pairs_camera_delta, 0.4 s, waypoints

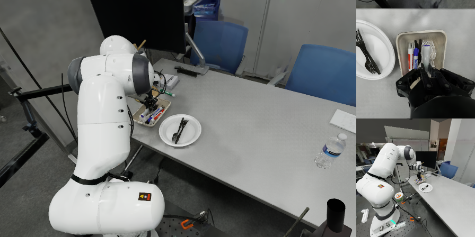R -165 -57 1204, 7 71 71, -86 -31 40, 18. Camera 866, -8 -70 -71

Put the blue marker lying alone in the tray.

position x=-2 y=+7 z=+13 rotation rx=+0.7 ry=+0.3 rz=+0.1 grip=-18
